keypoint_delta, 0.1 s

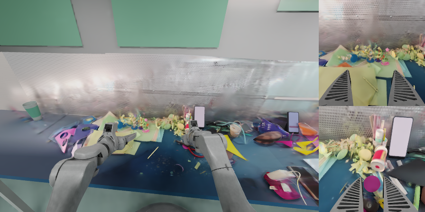R 189 602 633, 3 65 76, 100 -5 0, 56. L -199 507 556, 8 47 88, 100 0 -9, 119. Base. Camera 636, 0 50 87, 100 0 0

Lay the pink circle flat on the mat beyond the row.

R498510507495501501504500501 L500500500 B500500500
